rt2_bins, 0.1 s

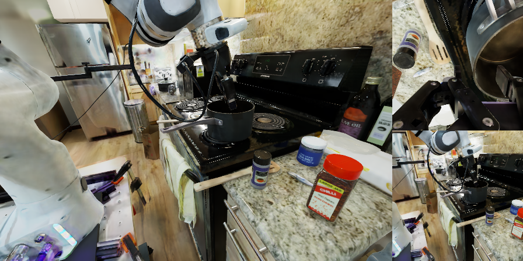R 489 -21 215, 31 -8 -95, 41 91 5, 49. Camera 197 -389 356, 37 81 -45, 89 -44 -7

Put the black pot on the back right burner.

0 131 127 119 128 128 128 116
